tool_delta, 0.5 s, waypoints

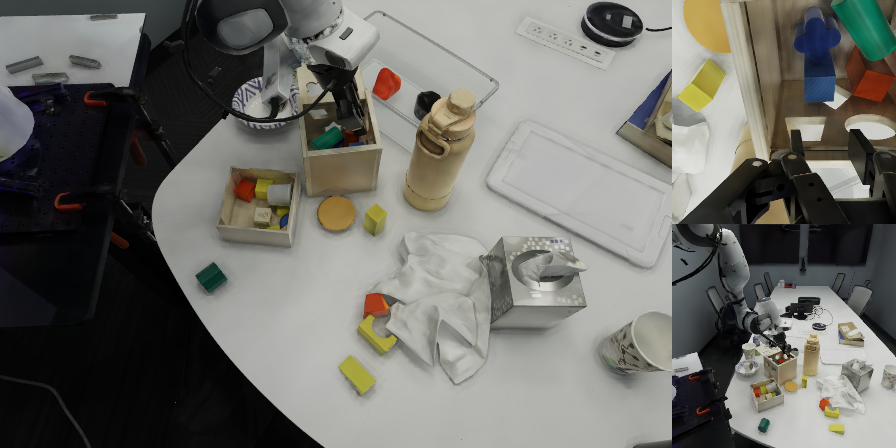R 39 593 506, 33 94 -4, -6 7 100, 38. Camera 745, 0 89 45, 100 0 0

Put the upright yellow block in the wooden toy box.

R476414486508520544511
